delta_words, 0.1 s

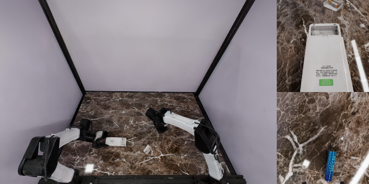R 187 829 417, 20 96 18, 43 8 -90, 34. L -186 808 311, 85 52 1, 1 1 -100, 54. Camera 874, 2 72 69, 100 -3 0

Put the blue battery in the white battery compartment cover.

R right 2 down 17 tipnear 1 ccw 2 tipright 2 close 1 L right 0 tipaway 0 close 11
